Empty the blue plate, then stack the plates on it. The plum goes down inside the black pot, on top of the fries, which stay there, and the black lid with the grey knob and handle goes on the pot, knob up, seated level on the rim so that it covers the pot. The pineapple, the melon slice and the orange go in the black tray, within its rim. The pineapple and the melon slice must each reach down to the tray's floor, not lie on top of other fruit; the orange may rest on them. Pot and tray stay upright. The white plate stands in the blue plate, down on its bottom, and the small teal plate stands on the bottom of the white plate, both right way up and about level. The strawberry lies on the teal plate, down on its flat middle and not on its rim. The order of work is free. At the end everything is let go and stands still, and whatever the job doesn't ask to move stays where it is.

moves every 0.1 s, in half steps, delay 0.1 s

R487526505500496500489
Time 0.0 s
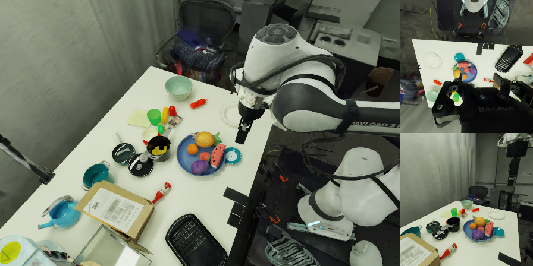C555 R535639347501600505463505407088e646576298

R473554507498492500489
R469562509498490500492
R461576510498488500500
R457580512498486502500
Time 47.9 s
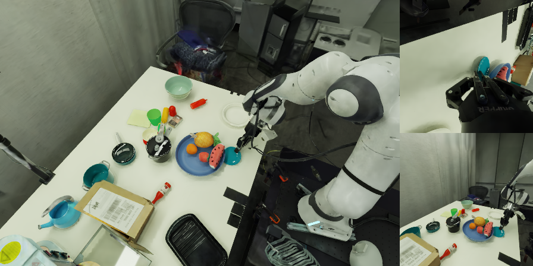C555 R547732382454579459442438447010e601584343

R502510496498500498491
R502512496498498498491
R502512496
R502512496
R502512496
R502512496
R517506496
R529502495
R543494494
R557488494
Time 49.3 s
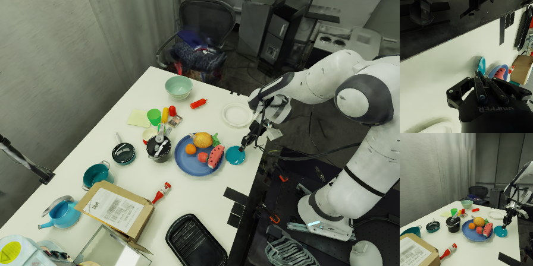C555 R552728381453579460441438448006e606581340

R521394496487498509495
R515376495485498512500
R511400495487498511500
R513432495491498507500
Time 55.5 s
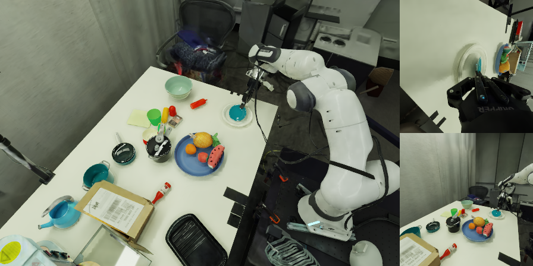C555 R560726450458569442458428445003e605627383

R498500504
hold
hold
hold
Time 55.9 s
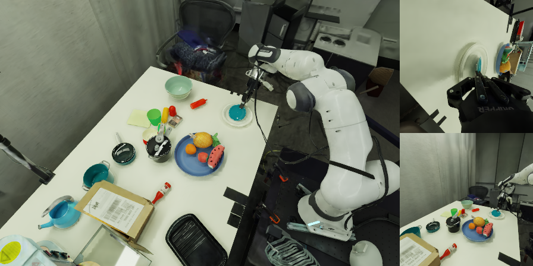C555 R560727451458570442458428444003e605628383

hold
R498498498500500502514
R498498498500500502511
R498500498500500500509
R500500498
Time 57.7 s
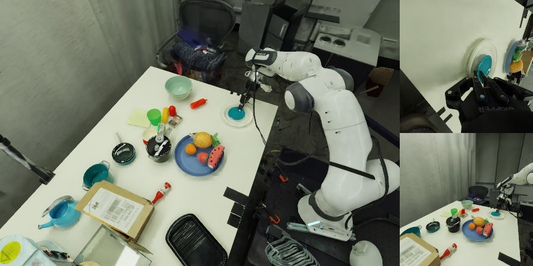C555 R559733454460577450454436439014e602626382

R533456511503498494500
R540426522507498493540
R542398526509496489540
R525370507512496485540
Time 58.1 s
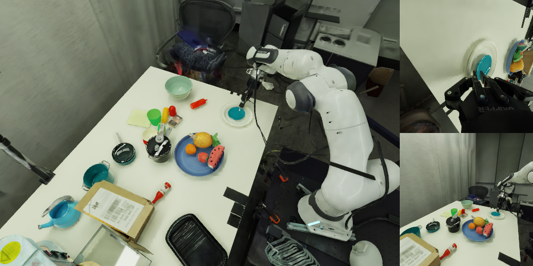C555 R562728457461579453452439437022e602623381

R509350487512496483540
R487376450510498483533
R470412419508500483524
R462446400508502483514
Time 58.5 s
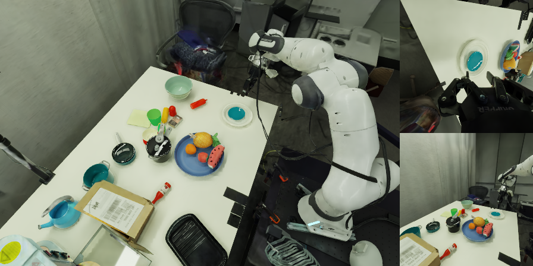C555 R561710459465584459451446431060e602612375

R475476415506502484500
R477490413508502485500
R479494413510504485500
R473494407512504485500
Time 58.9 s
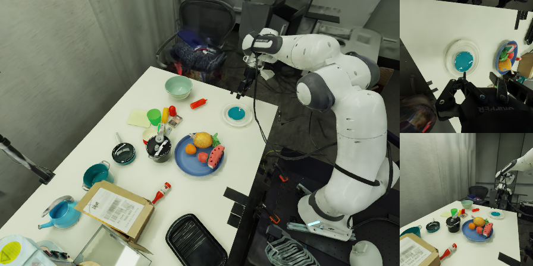C555 R554706448470588462449452428070e599601365

R480490420509504487500
R476488417509504487500
R476488417509504487500
R471490413512504485500
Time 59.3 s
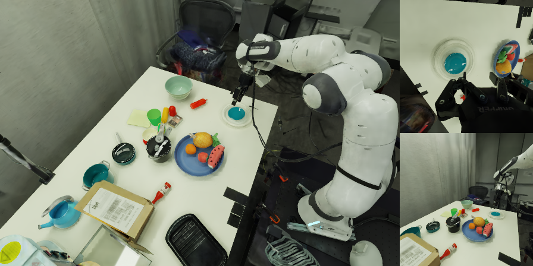C555 R547706438473590467447457427070e597594356

R479490428509502487500
R474490423511502489500
R472490421511502489500
R467490414513504487500
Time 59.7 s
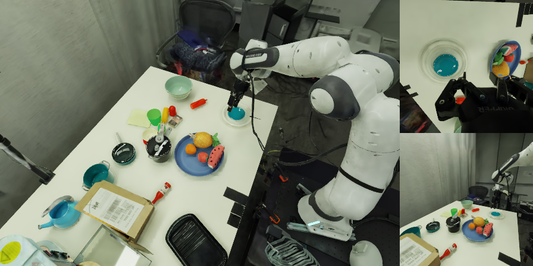C555 R541706428477593471446463425070e597589349

R473490429509504489500
R471488427511502489500
R470488424511502489500
R464490418513502487500
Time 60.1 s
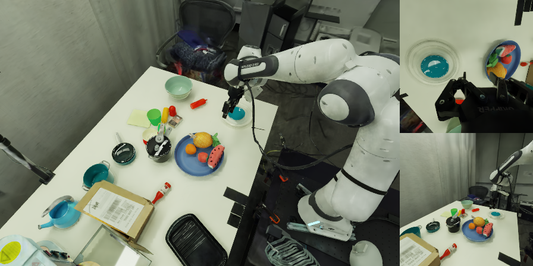C555 R535706418481595475444469423070e597585342

R473490433511504489500
R471490431511504489500
R469490428513504489500
R464490422515502489500
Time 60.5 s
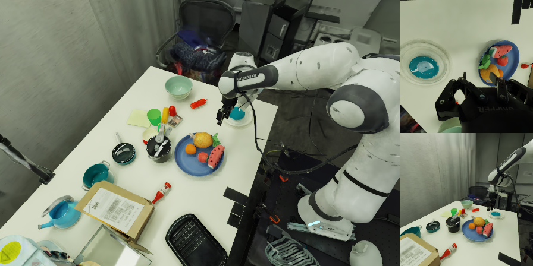C555 R528706408485597480443475422070e598583336

R473490435511502491500
R471490433511502491500
R469492434513504491500
R463494428515504489500
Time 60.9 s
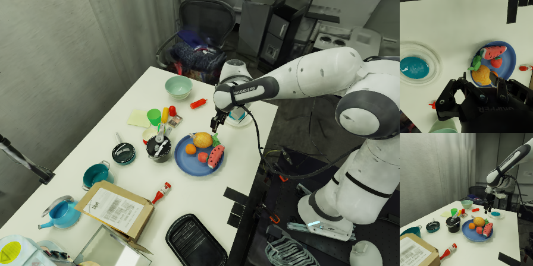C555 R521706398489598485442481421070e598581332

R470494439513504491500
R469498434513502491500
R468502436513502491500
R465506432513502489500
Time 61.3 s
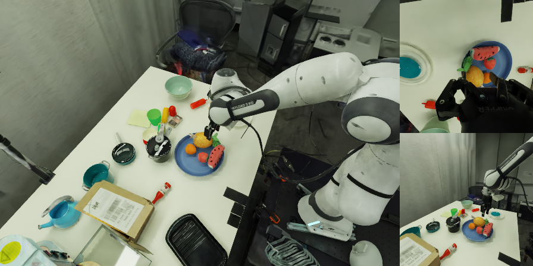C555 R515707388493599490442488420070e597580328

R470504443511504491500
R473510451511504493500
R480512464511504495500
R483516470509502495500
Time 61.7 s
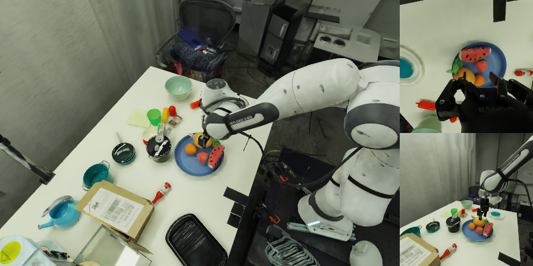C555 R509708379496600494441493419070e596580326

R485518474509502495500
R484516478507502495500
R488514483507502495500
R487512487506502497500
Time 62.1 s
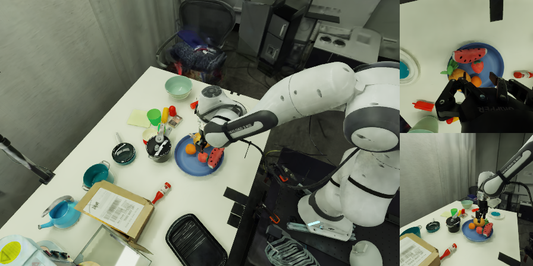C555 R507710374498600496441496419070e594581325

R487510489506504497500
R487510491506504497500
R489510489506502497500
R491508493506502497500
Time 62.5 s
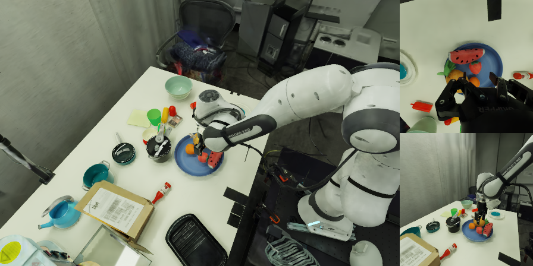C555 R505712372499600497441497419070e593581325

R492504497504502496500
R494502501
R496500504
R496500504
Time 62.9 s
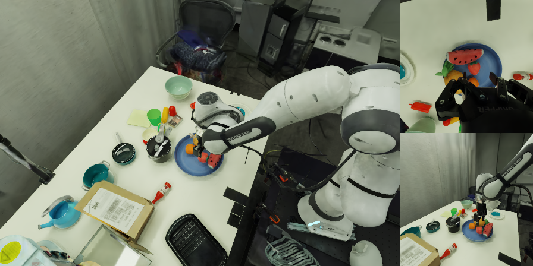C555 R505712371499600498441498419070e593581324

R496500504
R496500504
R494500501
R496500502
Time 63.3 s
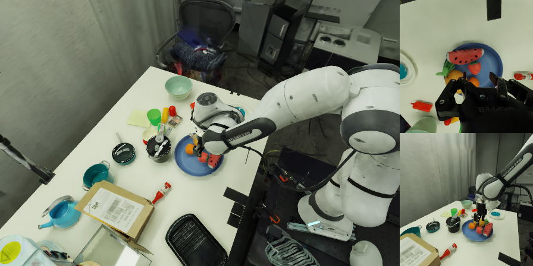C555 R505712371500600499440499420070e592581324

hold
hold
hold
hold
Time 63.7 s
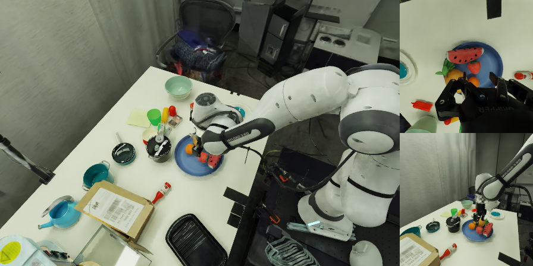C555 R504713371500600500440500420070e591582325

hold
R504528498
R504558498
R504582500
R500596500
R500590500
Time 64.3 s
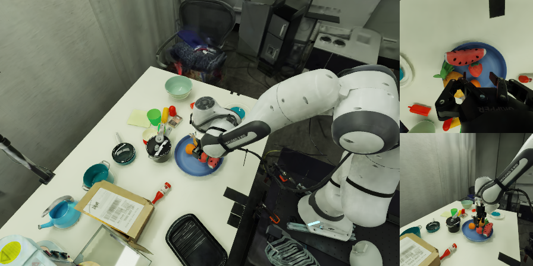C555 R505719371502600500440501420070e588584326

R498578498
R498556500
R496538500499502506500
R496520500499502506500
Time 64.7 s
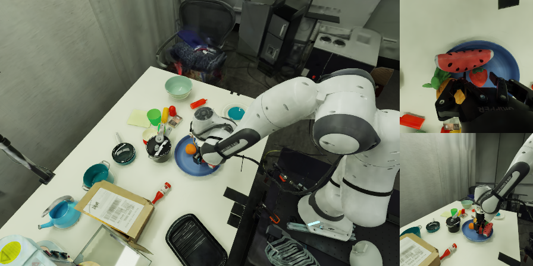C555 R505731371503600500441502420070e582588328

R494508499499502506500
R496502500497502506500
R496500500497502506500
R496500500497502506460
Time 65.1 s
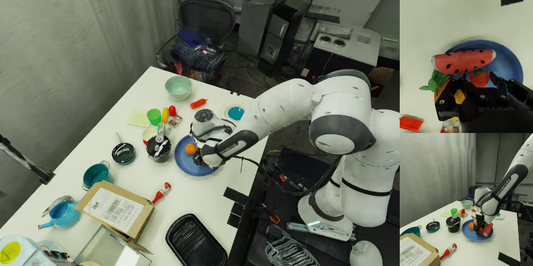C555 R505733371503600501441502420070e580589329

R496500500497502506460
R498500500499500506460
R500500500500498504460
R504502500500498502460
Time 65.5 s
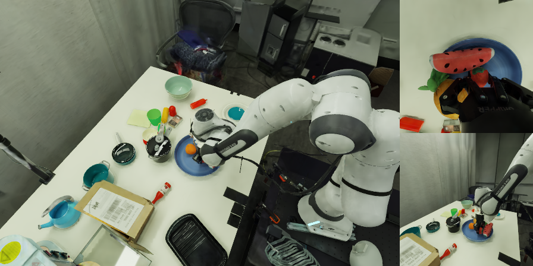C555 R504732371501600500439501421045e581589329

R506502499500498500460
R506500499500498500460
R506500499500498500460
R506500499
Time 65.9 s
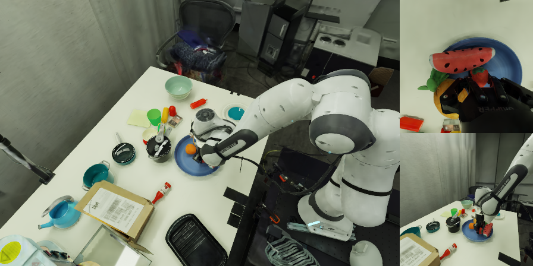C555 R504733372500600500440500420044e581589329

R506500499
R506500499
R506500499
R506472499
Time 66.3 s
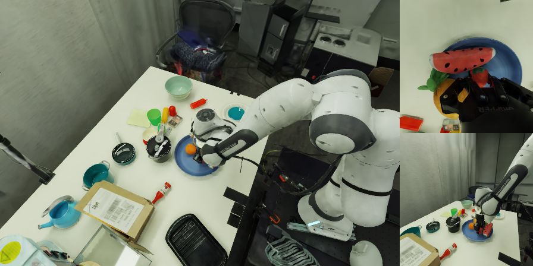C555 R504733372499600500440500420044e581589329

R504444498
R504400498498504498490
R504362500498510498490
R518344524500518498490
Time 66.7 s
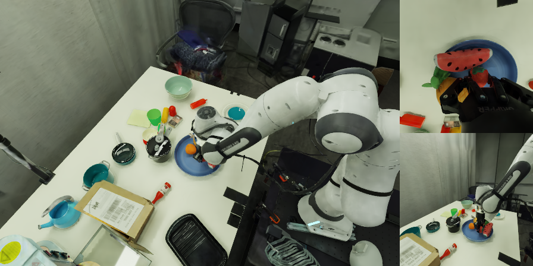C555 R504727371499600500440499420044e584586328

R532342545500526498490
R547382567502528496490
R556424580502526496490
R558458584503524494490
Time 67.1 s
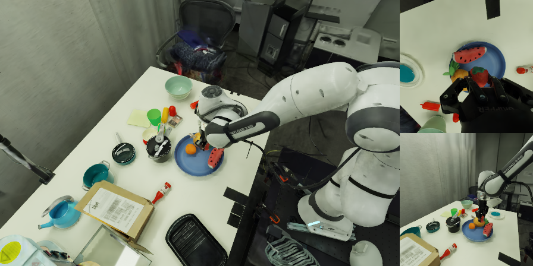C555 R508707377497600499433497426043e596580325

R544480561503518494490
R542488561503516494490
R542488563503516494490
R549488575503518494490
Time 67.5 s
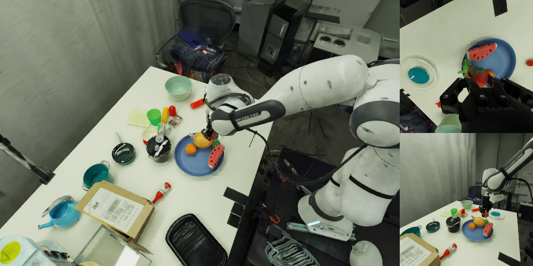C555 R516705387498600499426498432043e599579326

R538488562501514494490
R539488566501514494490
R539488570501514494490
R542488581500516496490
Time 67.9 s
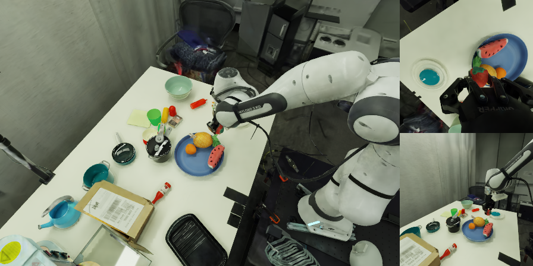C555 R523705397498600500421498439043e600579328

R531488568500512496490
R531490574500514496490
R530492576498514496490
R533492586498516496490
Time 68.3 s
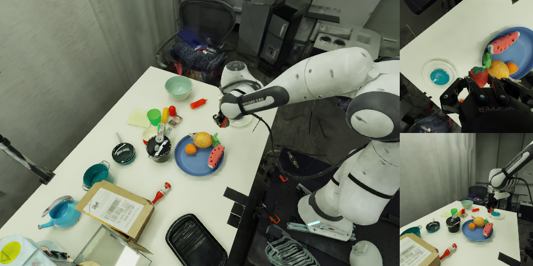C555 R530704406498600501417499444043e602579330

R523492571498512496490
R524492575498514496490
R526492577498514496490
R533492586498516496490
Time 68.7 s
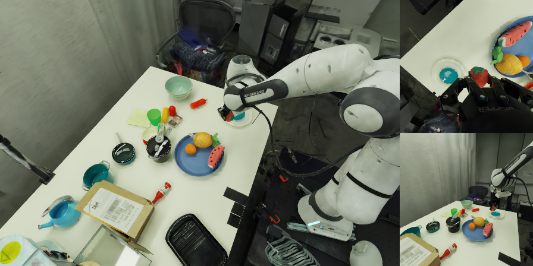C555 R537704415498600501413499451043e601580333

R525492573498512496490
R528494577496514496490
R528494579496514496490
R533494590498516498490
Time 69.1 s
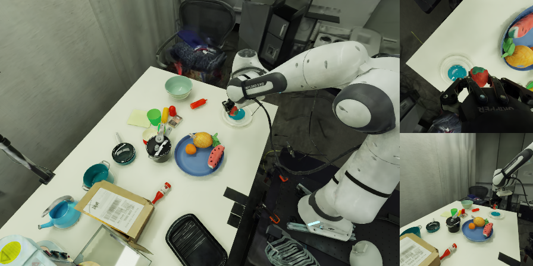C555 R543704425499600501410499457043e600581336

R524494575498512498490
R525510573498514496490
R525524573496514496490
R528536579496516496490
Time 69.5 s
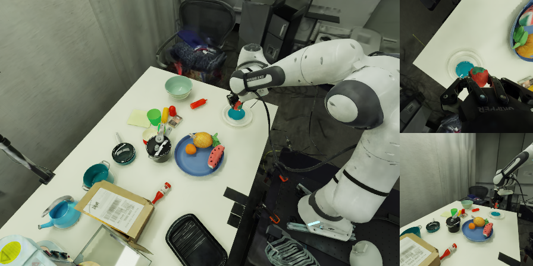C555 R549705434498600501407499464043e599584340

R517528566498512496490
R508544555498512496490
R498558542500514498490
R492568535500514498490
